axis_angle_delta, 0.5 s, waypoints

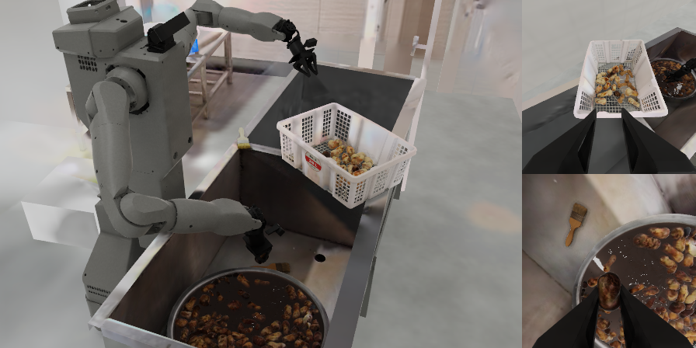R 512 -172 -151, 11 16 -98, 77 -64 -1, 27. L 511 447 313, 66 -43 -61, -55 -84 -1, 39. Camera 968 -1457 1149, -28 78 -56, 94 34 0

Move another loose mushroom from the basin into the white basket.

right position: 0.8 0.9 2.6; rotation: 0.70 -0.72 0.00 2.2; gripper: 2.4
left position: 0.0 0.0 0.0; rotation: -0.60 -0.01 0.80 0.1; gripper: 4.0
